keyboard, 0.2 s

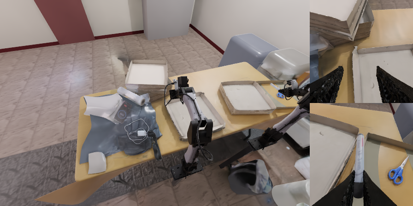R 1069 798 769, -22 63 74, 94 -7 34, 15. L 148 715 656, -15 76 64, 98 1 21, 64. Camera 950, 0 78 62, 100 0 0

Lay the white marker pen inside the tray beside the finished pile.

R> d24 f8 w13 e3 x15 L> a11 r6 w13 i2 e2 x1
